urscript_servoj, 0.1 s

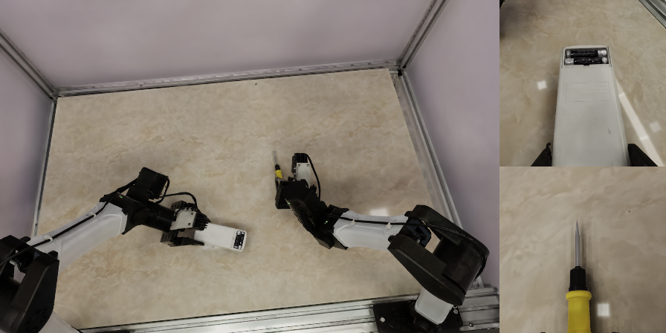R joints 44 111 48 25 23 40, 370 -123 29, 78 24 -58, 4 -94 -33, 34. L joints -30 108 59 -25 52 69, 244 106 54, -24 -76 -60, -96 29 2, 53. Camera 53 -12 896, 39 -2 -92, -9 -100 -2
servoj([0.7730, 1.9373, 0.8356, 0.4352, 0.3985, 0.7013]) # right
rq_move(159) # right
servoj([-0.5193, 1.8827, 1.0327, -0.4409, 0.9018, 1.2010]) # left
rq_move(104) # left

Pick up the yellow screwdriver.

servoj([0.7727, 1.9653, 0.8431, 0.4903, 0.3942, 0.6908]) # right
rq_move(160) # right
servoj([-0.6172, 2.0229, 1.2459, -0.5756, 0.9121, 1.2783]) # left
rq_move(143) # left
